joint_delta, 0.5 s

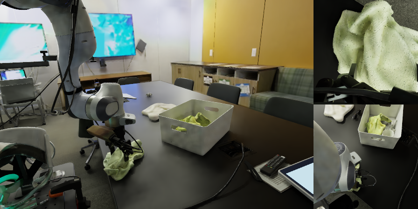R joints 30 30 3 -139 -10 169 13, 384 276 43, -1 0 -100, -48 87 0, 88. Camera 269 -441 505, 38 88 -29, 91 -41 -5

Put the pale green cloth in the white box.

R502525498524497502502448
